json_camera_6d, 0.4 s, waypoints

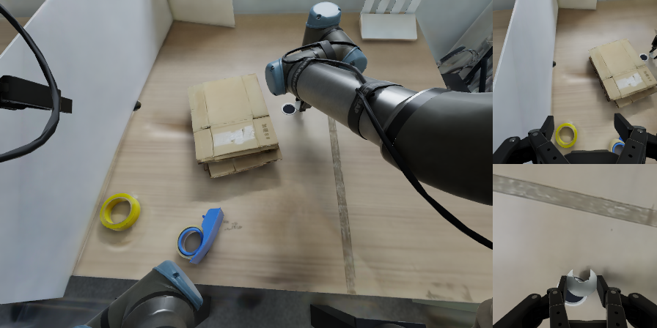R 194 -215 810, 5 44 89, 16 88 -45, 46. L -319 -92 356, 7 -4 100, 100 7 -7, 88. Camera 677, -5 -44 -89
{"right": {"position": [0.194, -0.215, 0.810], "rotation": [0.986, -0.164, 0.022, 0.156, 0.881, -0.447], "gripper": 0.046}, "left": {"position": [-0.319, -0.092, 0.356], "rotation": [0.063, -0.997, -0.046, 0.996, 0.065, -0.066], "gripper": 0.088}}

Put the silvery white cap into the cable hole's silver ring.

{"right": {"position": [0.163, -0.219, 0.820], "rotation": [0.999, -0.008, -0.048, -0.015, 0.896, -0.444], "gripper": 0.044}, "left": {"position": [-0.319, -0.092, 0.356], "rotation": [0.063, -0.997, -0.046, 0.996, 0.065, -0.066], "gripper": 0.088}}
